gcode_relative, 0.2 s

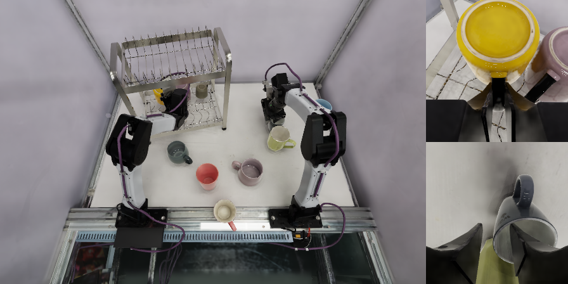R 433 -252 75, 34 6 -94, 18 -98 0, 37. L 527 238 119, 82 51 -24, 53 -85 2, 12. Camera -125 2 848, 50 2 -87, 0 -100 -2

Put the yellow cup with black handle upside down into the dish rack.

T1 G91 G1 X0.0 Y0.0 Z0.0 A0.0 B0.0 C0.0 S37.7
T2 G91 G1 X2.3 Y2.2 Z-3.8 A-2.3 B3.0 C-0.1 S0.0
